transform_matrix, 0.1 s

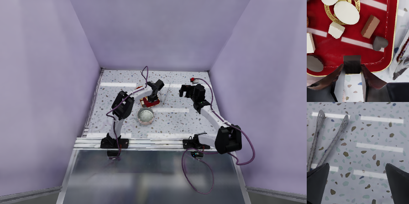R 376 -227 182, 91 18 -38, 16 -98 -8, 88. L 350 34 61, 38 9 -92, 30 -95 3, 25. Camera -177 48 959, 49 -3 -87, 0 -100 3
right matrix: 0.389 0.160 0.907 0.376 -0.009 -0.984 0.178 -0.227 0.921 -0.077 -0.381 0.182; gripper: 0.088
left matrix: 0.873 0.301 0.384 0.350 0.288 -0.953 0.093 0.034 0.394 0.029 -0.919 0.061; gripper: 0.025

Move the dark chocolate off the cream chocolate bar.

right matrix: 0.389 0.160 0.907 0.376 -0.009 -0.984 0.178 -0.227 0.921 -0.077 -0.381 0.183
left matrix: 0.869 0.317 0.379 0.349 0.285 -0.948 0.141 0.033 0.404 -0.014 -0.915 0.031; gripper: 0.009
